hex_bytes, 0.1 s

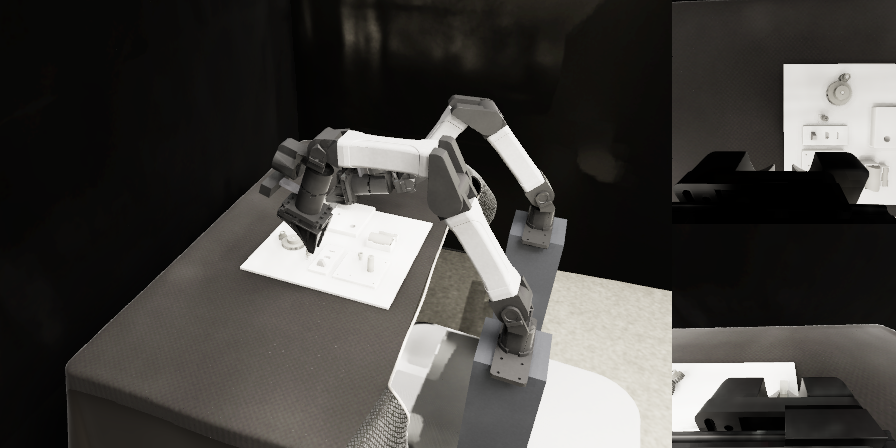R -16 789 1382, -89 25 39, 40 -1 92, 9. L -46 693 1006, -28 95 13, 40 -1 92, 26. Camera 819, 0 53 85, 100 0 0

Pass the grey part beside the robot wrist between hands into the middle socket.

8607D37B68017F07FBFFF800800800800800800A39
